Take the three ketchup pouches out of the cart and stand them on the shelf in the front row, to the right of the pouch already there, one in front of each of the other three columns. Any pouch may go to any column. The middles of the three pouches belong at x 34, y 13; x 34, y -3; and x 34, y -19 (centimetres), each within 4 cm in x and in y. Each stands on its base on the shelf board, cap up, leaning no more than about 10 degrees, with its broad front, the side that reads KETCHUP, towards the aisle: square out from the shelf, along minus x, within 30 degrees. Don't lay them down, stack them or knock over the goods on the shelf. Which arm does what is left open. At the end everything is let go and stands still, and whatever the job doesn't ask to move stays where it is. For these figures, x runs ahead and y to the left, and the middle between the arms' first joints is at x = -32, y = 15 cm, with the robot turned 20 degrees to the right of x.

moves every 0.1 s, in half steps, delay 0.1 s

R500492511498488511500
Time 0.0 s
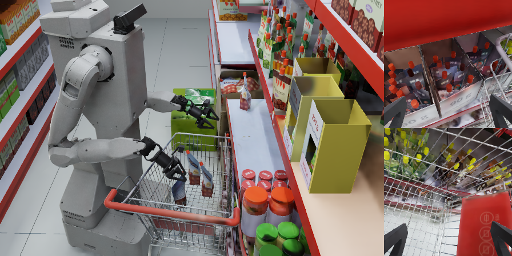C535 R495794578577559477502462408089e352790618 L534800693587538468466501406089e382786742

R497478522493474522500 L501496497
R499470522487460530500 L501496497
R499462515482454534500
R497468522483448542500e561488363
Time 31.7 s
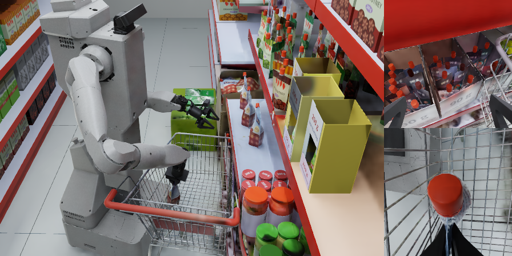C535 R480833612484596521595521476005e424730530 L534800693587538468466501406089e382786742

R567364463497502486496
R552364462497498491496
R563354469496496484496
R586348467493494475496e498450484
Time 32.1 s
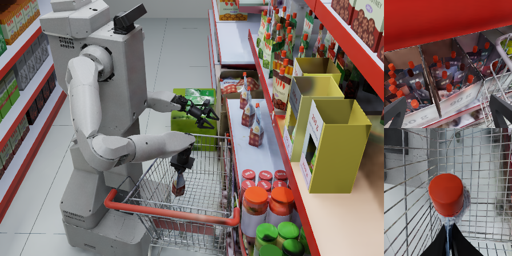C535 R488810606486597520595519477005e421722526 L534800693587538468466501406089e382786742

R590346466493492475496e502454487
R578360470494492477496
R568364471493490479496
R580356475493490475496
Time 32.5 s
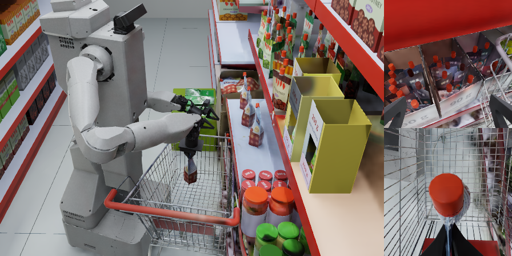C535 R500784602494598517598509482005e422713523 L534800693587538468466501406089e382786742

R595346474491490469496
R602350472491490469496
R602358472492490473496e534448507
R614366474492492473496e543452514
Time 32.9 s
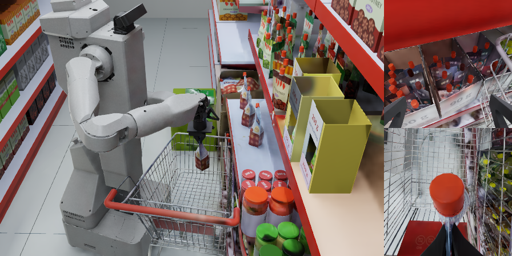C535 R512759598504599514600498490004e426701523 L534800693587538468466501406089e382786742

R619374476493492475496
R630392479494492477496
R646400480494494477496
R657432482494496479496
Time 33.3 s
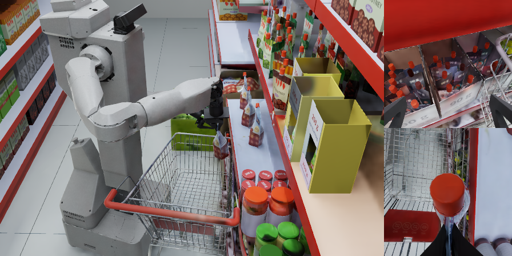C535 R532741593511599513599489497004e436694527 L534800693587538468466501406089e382786742

R659454488496498484496
R644486493498500488496
R628506496499500490496
R592524497499500490496
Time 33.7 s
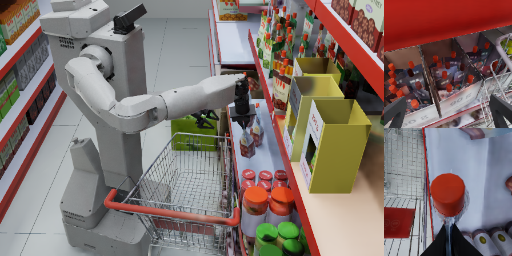C535 R558739589515598511599485498004e452693537 L534800693587538468466501406089e382786742

R561534499497502492496
R537522502499502492496
R529508498499502492496
R528496496499500490496
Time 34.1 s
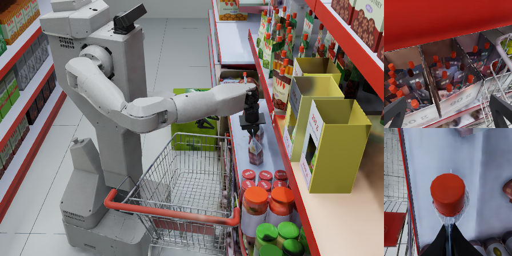C535 R566748590514598511599486499004e458697543 L534800693587538468466501406089e382786742

R526502495499500490496
R520500497499500490496
R520494497497502491496
R518492496497502492496
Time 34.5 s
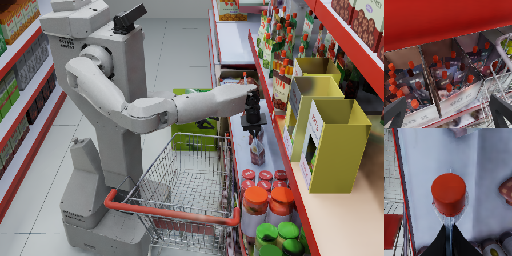C535 R568749590516598512599484499004e459698543 L534800693587538468466501406089e382786742

R518492496497502492496
R516492496497500492496
R516492496497500492496
R513492495497502492496
R509494497
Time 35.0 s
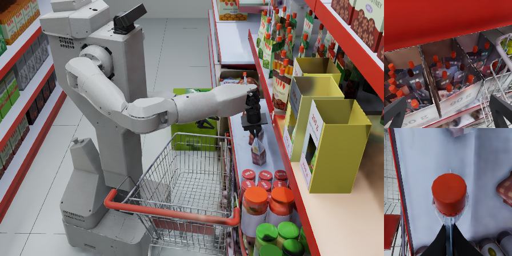C535 R569749590518598511598482499005e459698543 L534800693587538468466501406089e382786742

R503494497
R501496497
R502496499
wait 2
R501498497500500500540
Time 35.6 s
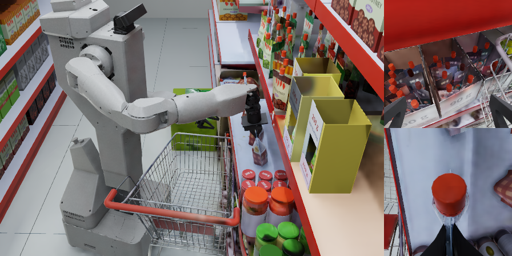C535 R570749590519598511598481498005e459698543 L534800693587538468466501406089e382786742

R500496500500500500540
R496494501501500502540
R495494504501498504540
R496480501501498504531
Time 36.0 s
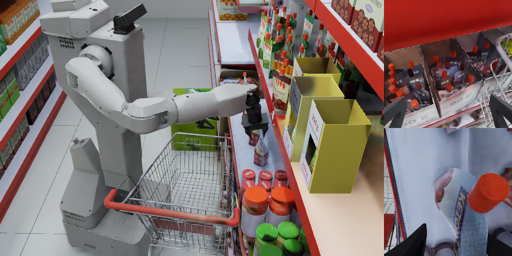C535 R570749589521597510598479498055e459697543 L534800693587538468466501406089e382786742

R497466499501500502516
R499438498
R499420496
R483424495
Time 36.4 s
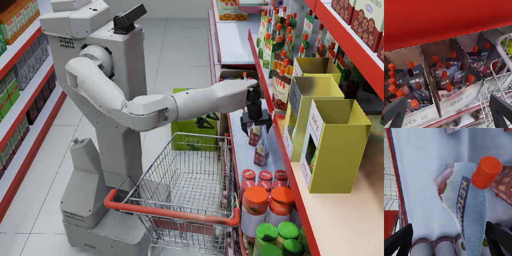C535 R570742589520598509598480498077e459695543 L534800693587538468466501406089e382786742

R468438493
R428466488
R400488483
R383500480
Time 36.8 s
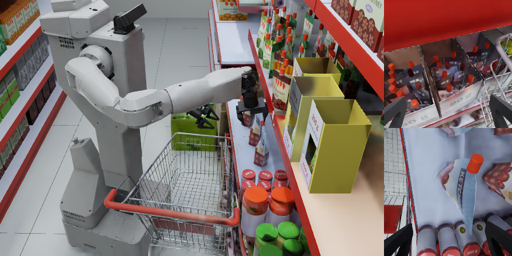C535 R563730588522597509598478498077e453689538 L534800693587538468466501406089e382786742

R381500477
R407500482
R432500488e442490470
R469500496e472488487
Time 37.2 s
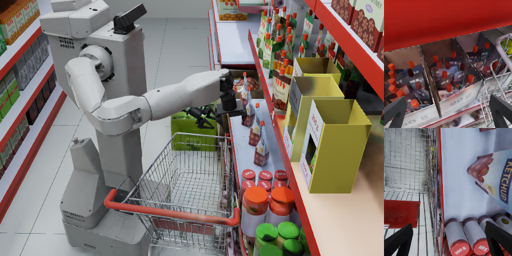C535 R543731584520597510598480498077e438690528 L534800693587538468466501406089e382786742

R487496500
R497494503
R495498504
R495498504
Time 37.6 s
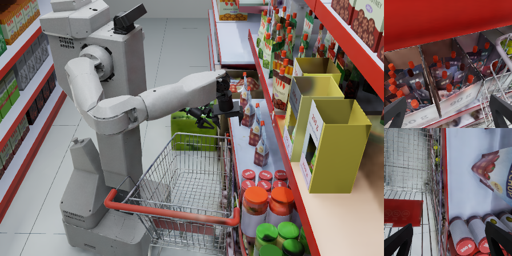C535 R540731583520598509598480498077e435688526 L534800693587538468466501406089e382786742

hold
hold
hold
hold
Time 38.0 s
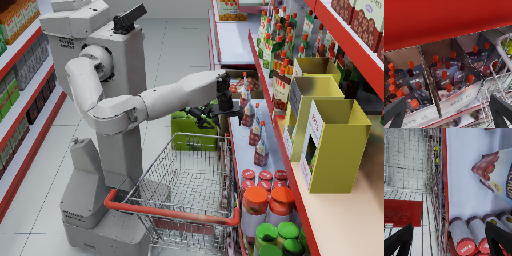C535 R540731584520598510598480498077e435688526 L534800693587538468466501406089e382786742

hold
hold
hold
hold
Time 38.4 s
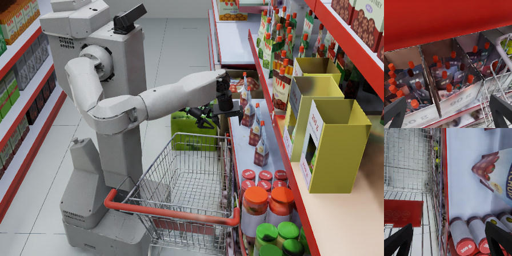C535 R540731584520598510598480498077e435688526 L534800693587538468466501406089e382786742

hold
hold
hold
hold
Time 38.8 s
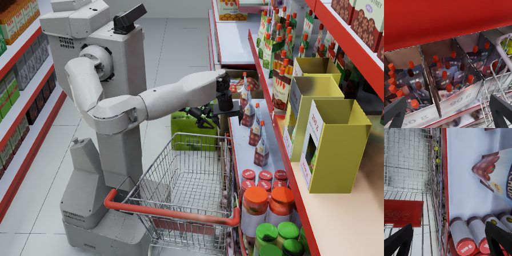C535 R540731584520598510598480498077e435688526 L534800693587538468466501406089e382786742

hold
hold
hold
hold
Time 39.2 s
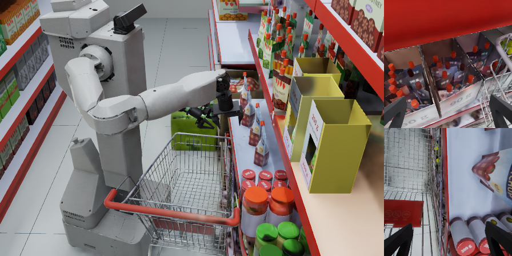C535 R540731584520598510598480498077e435688526 L534800693587538468466501406089e382786742

done
